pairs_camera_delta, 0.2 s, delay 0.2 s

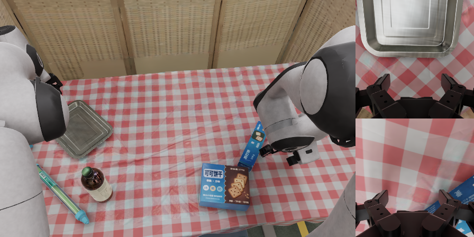R 358 122 921, -7 40 91, -95 24 -18, 85. L -520 -72 1001, 0 58 81, -67 61 -44, 85. Camera 837, 1 -58 -81

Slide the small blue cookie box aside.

R: position x=+1 y=-1 z=+3 rotation rx=-0.5 ry=+1.3 rz=+0.8 grip=+1 | L: position x=+1 y=-1 z=-1 rotation rx=+0.0 ry=+0.0 rz=+0.1 grip=+1
